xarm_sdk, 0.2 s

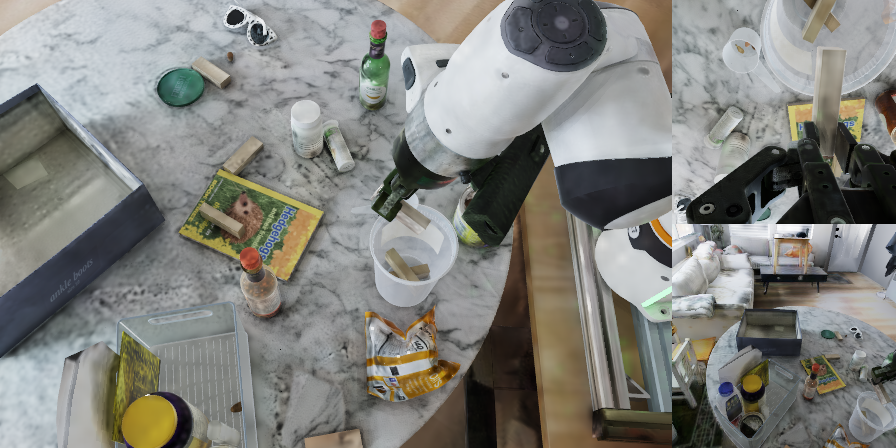R 390 15 206, 25 -14 -96, 49 87 0, 15. Camera 428 365 816, 3 -45 -89, -100 -7 0
arm.set_servo_cartesian([390.0, 15.2, 206.2, -179.9, 16.9, 150.4])
arm.set_gripper_position(155)

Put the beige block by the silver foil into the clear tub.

arm.set_servo_cartesian([378.5, 23.4, 207.9, -180.1, 18.5, 149.3])
arm.set_gripper_position(1)
